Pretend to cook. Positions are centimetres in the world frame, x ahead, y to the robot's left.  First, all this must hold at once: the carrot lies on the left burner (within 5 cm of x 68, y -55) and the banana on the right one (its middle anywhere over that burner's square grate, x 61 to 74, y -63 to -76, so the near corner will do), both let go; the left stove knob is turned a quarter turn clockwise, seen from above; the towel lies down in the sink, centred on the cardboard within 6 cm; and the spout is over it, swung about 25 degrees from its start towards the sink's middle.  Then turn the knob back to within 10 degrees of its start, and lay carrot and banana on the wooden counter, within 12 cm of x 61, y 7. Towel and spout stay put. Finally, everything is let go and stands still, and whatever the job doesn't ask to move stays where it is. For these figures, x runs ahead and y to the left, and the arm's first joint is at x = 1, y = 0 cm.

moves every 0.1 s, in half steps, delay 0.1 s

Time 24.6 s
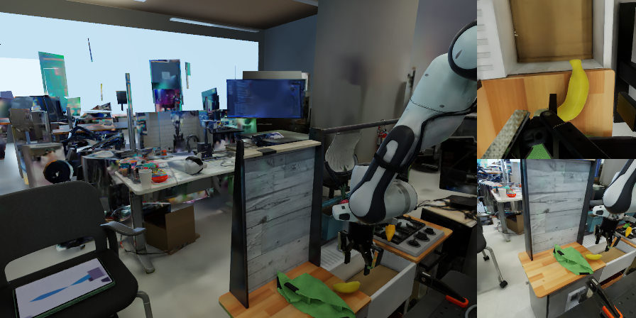C516 R596647437500600500554500416062e620490374

R496496496
R496496496
R498496496
R500496496
R500496498
R502496498
R500496498
R500496498
R500496496
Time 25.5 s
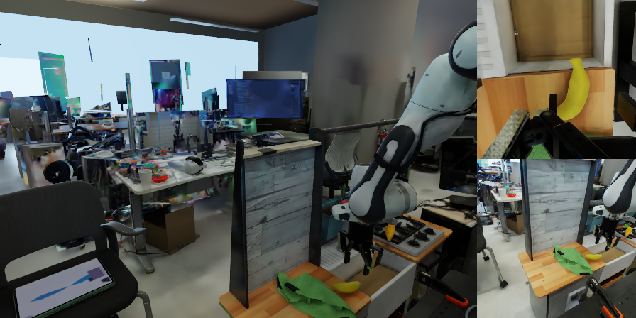C516 R595647437500600499554500416062e620490374

R500498496
R502498496
hold
hold
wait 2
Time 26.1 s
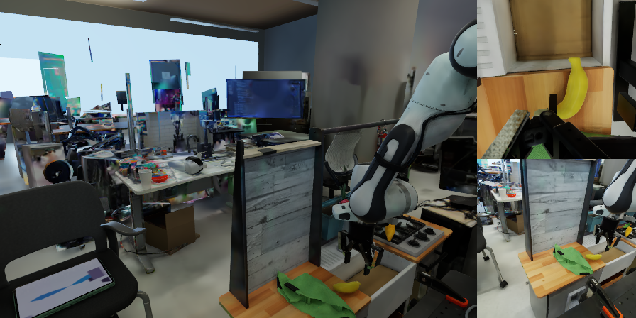C516 R595647436500600499554500416062e621490373

hold
R504508502501504512500
R510516503502506524500
R514524503503510536486
R520532506502514542486
R515540507502516546490
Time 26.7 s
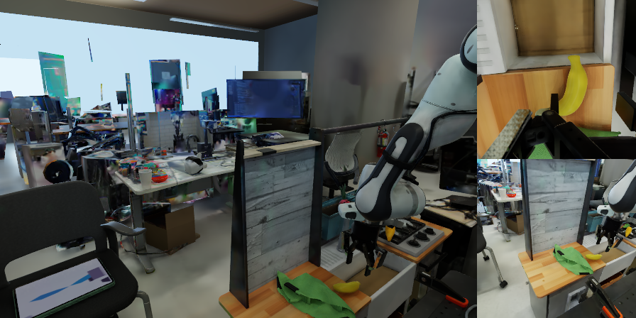C516 R597647435489599499552505415055e630490376

R507544507502516548500
R495552508502514540500
R489558509503512532500
R481550510502510520500
